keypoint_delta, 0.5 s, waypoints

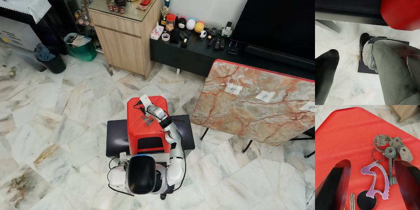R -73 987 524, -40 72 57, 79 -3 61, 44. L -228 1425 261, 3 90 43, 99 -10 14, 76. Camera 1529, 1 88 48, 100 -1 0

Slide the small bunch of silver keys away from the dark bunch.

R501486484503523450497526470
